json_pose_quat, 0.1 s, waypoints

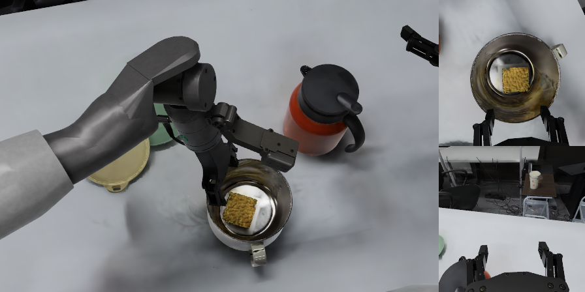R 468 -336 305, 93 25 -26, 26 -97 -3, 72. L 353 -3 130, -25 -19 -95, -86 49 12, 67. Camera 133 61 870, 36 -8 -93, -23 -97 0
{"right": {"position": [0.468, -0.336, 0.305], "rotation": [0.090, -0.787, -0.094, -0.603], "gripper": 0.072}, "left": {"position": [0.353, -0.003, 0.130], "rotation": [0.158, 0.503, -0.849, 0.021], "gripper": 0.067}}

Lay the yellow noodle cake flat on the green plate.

{"left": {"position": [0.346, -0.012, 0.128], "rotation": [0.157, 0.490, -0.858, 0.009], "gripper": 0.066}}
